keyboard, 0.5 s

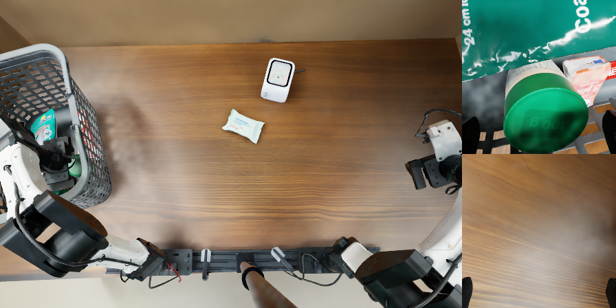R 487 678 205, 14 87 47, 90 -31 31, 103. L -449 787 217, -3 99 15, -20 -15 97, 89. Camera 912, 0 95 31, 100 0 0

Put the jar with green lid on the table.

L> d3 f29 w3
